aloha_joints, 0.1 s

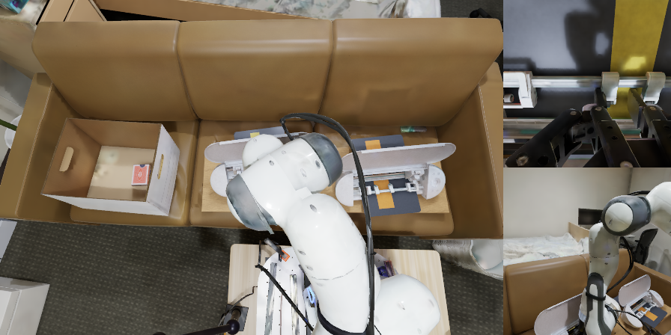R joints 32 58 -1 -130 7 198 19, 424 201 114, 18 2 -98, -12 99 -1, 29. Camera 155 203 1242, 26 4 -96, 0 -100 -4
[0.555, 1.011, -0.025, -2.276, 0.119, 3.450, 0.324, 0.32]

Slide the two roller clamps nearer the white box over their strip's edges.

[0.535, 1.001, -0.022, -2.293, 0.110, 3.457, 0.311, 0.33]
